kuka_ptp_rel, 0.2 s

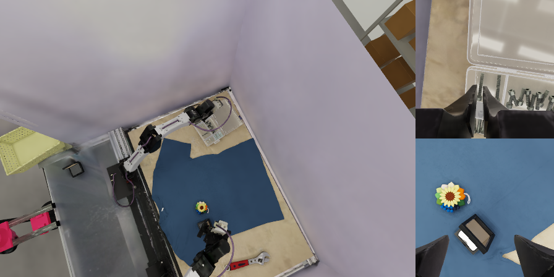R joints 15 85 66 -36 -23 -22, 330 -159 140, 39 51 -77, 73 -68 -9, 89. L joints 12 141 122 -38 -10 3, 562 452 42, 49 28 -82, 24 -95 -18, 7. Camera 385 24 1313, 10 21 -97, 91 -41 0

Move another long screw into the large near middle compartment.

L: PTP_REL {A1 -0.08, A2 -0.05, A3 -0.22, A4 0.16, A5 -0.03, A6 -0.07}
L: GRIP(6.4)
